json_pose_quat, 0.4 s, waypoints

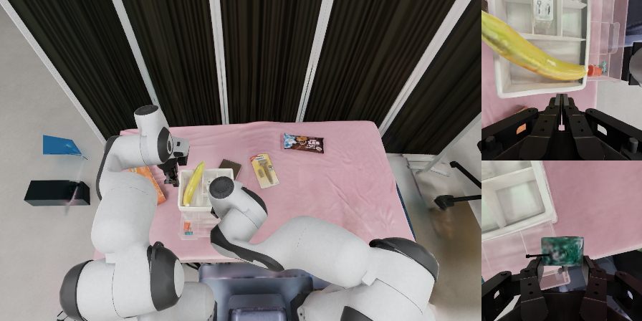R 286 78 220, 9 -4 -100, -25 -97 1, 46. L 408 285 296, -21 -7 -98, -98 0 21, 2. Camera -99 26 1244, 53 1 -85, -1 -100 -2
{"right": {"position": [0.286, 0.078, 0.220], "rotation": [0.013, 0.991, -0.124, 0.047], "gripper": 0.046}, "left": {"position": [0.408, 0.285, 0.296], "rotation": [0.099, 0.707, -0.698, -0.050], "gripper": 0.002}}

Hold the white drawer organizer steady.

{"right": {"position": [0.288, 0.002, 0.220], "rotation": [0.007, 0.986, -0.158, 0.046], "gripper": 0.006}, "left": {"position": [0.408, 0.285, 0.289], "gripper": 0.000}}
